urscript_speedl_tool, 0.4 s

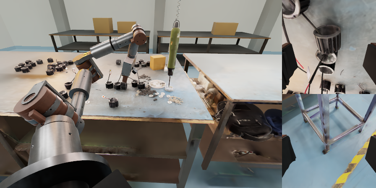R 760 777 -30, 58 64 50, 66 0 -75, 72. L -88 335 765, -25 94 24, -20 19 -96, 68. Base. Head 49 31. Camera 437, 0 51 86, 100 0 0

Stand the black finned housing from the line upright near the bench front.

speedl(in_tool([0.000, 0.000, 0.000, 0.00, 0.00, 0.00]), a=5) # right
rq_move(0) # right
speedl(in_tool([0.008, -0.009, 0.030, -0.06, -0.05, -0.11]), a=5) # left
rq_move(32) # left
set_base([0.000, 0.000, 0.003])
set_head([0.00, 0.00])
